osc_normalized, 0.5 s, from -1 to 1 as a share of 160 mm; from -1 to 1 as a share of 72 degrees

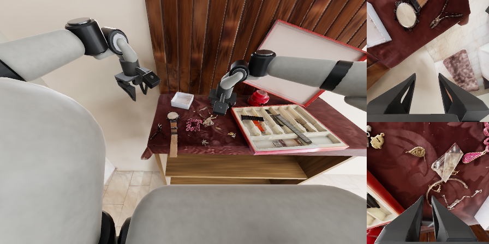R 477 -98 13, 1 1 -100, 32 95 1, 18. L 480 228 99, 1 0 -100, -83 56 -1, 51. Base. Camera 65 58 373, 70 -1 -72, 0 -100 1

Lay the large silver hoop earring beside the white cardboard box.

[-0.001, 0.003, -0.009, -0.002, 0.001, 0.003, 0.73, 0.000, 0.000, 0.000, 0.000, 0.000, 0.000, -0.14, 0.000, 0.000, 0.000]
